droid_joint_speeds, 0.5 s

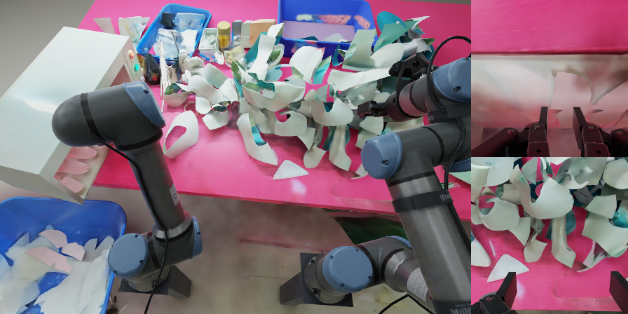R joints -73 -54 -112 -76 82 15, 376 -373 415, 47 -1 -88, -3 -100 0, 88. L joints -66 -121 -113 -6 125 133, 579 582 72, 13 69 -71, -98 19 0, 27. Camera -140 3 1012, 51 2 -86, 6 -100 1

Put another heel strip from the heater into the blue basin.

[0.00, 0.00, 0.00, 0.00, 0.00, 0.00, 0.00, 0.07, -0.16, 0.05, 0.15, -0.04, 0.08, 0.70]
